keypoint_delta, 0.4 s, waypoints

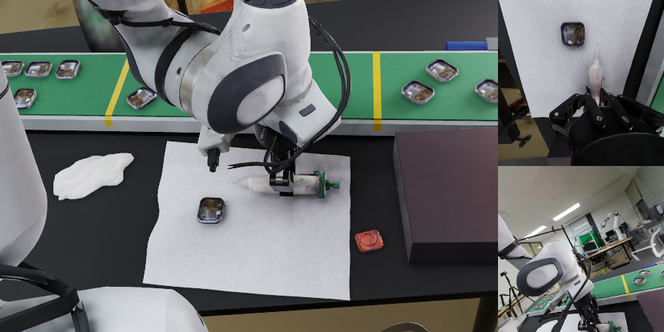R -18 722 572, 1 100 1, 14 -1 99, 27. Camera 748, -8 76 64, 99 11 0

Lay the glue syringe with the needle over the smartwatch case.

R490477473502499524495500471
